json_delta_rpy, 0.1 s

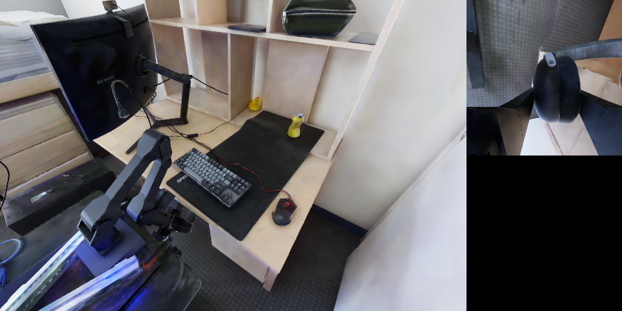R 215 -16 -159, 41 -4 -91, 90 16 40, 45. Camera -6 -467 618, 63 42 -65, 56 -83 0

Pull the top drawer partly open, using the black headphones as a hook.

{"arm": {"position": {"x": 0.6, "y": -2.8, "z": 0.7}, "rotation": {"roll": -1.9, "pitch": 0.2, "yaw": 2.6}, "grip": 0.02}}
